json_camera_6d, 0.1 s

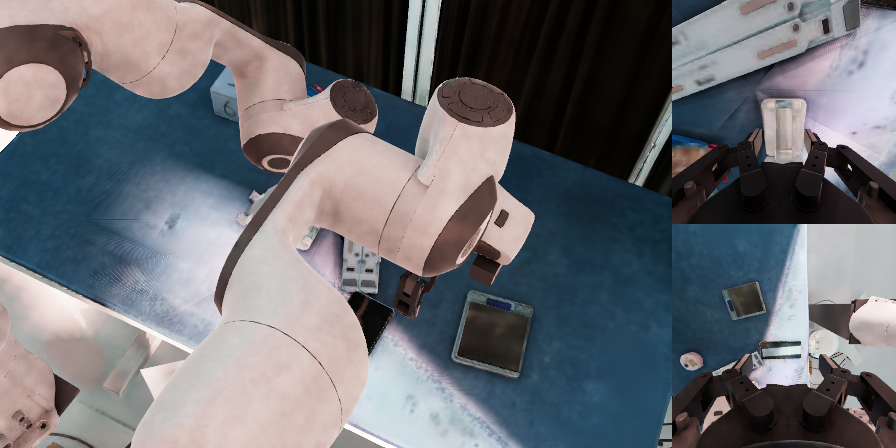R 109 71 1018, -4 55 83, -51 71 -49, 85. L -66 -17 1373, -27 43 86, -40 76 -51, 55. Camera 1193, 0 -54 -84
{"right": {"position": [0.109, 0.071, 1.018], "rotation": [0.860, 0.445, -0.248, -0.508, 0.707, -0.492], "gripper": 0.085}, "left": {"position": [-0.066, -0.017, 1.373], "rotation": [0.874, 0.484, 0.033, -0.402, 0.761, -0.509], "gripper": 0.055}}

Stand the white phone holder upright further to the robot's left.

{"right": {"position": [0.109, 0.071, 1.018], "rotation": [0.860, 0.445, -0.248, -0.508, 0.707, -0.492], "gripper": 0.085}, "left": {"position": [-0.066, -0.011, 1.377], "rotation": [0.881, 0.473, 0.013, -0.404, 0.767, -0.498], "gripper": 0.055}}
